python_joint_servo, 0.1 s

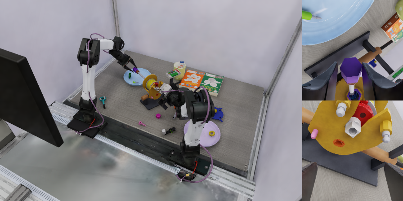R joints 32 84 20 54 -31 -37, 277 -41 133, 42 89 -14, 80 -29 53, 86. L joints 9 111 85 -41 31 -55, 434 254 123, 40 -47 -78, 71 -38 59, 27. Camera -623 -412 1006, 65 33 -69, 45 -89 0
right.servo_j([0.563, 1.460, 0.354, 0.937, -0.549, -0.643])
right.gripper.move(0.086)
left.servo_j([0.149, 1.946, 1.483, -0.711, 0.550, -0.967])
left.gripper.move(0.027)

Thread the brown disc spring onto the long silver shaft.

right.gripper.move(0.087)
left.servo_j([0.104, 1.896, 1.441, -0.699, 0.556, -0.993])
left.gripper.move(0.000)
